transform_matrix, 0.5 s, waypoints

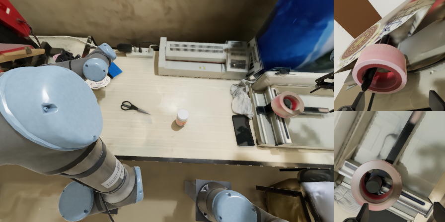R 391 -596 260, 1 1 -100, -85 -52 -2, 88. L 401 494 175, -46 81 -36, 78 18 -60, 87. Camera 101 -28 766, 38 2 -92, 7 -100 1
right matrix: 0.519 -0.855 0.014 0.391 -0.855 -0.519 0.007 -0.596 0.002 -0.016 -1.000 0.260; gripper: 0.088
left matrix: 0.420 0.783 -0.460 0.401 0.555 0.179 0.812 0.494 0.718 -0.596 -0.359 0.175; gripper: 0.087

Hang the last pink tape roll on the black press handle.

done
